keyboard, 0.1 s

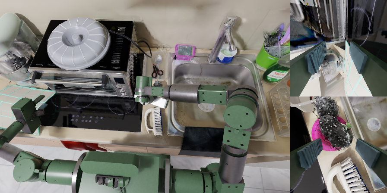R 22 823 362, 22 89 41, 92 -4 -40, 70. L -558 753 325, 8 52 85, -12 86 -51, 46. Camera 891, -4 91 41, 100 5 0

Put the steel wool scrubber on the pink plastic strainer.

R> r6 s2
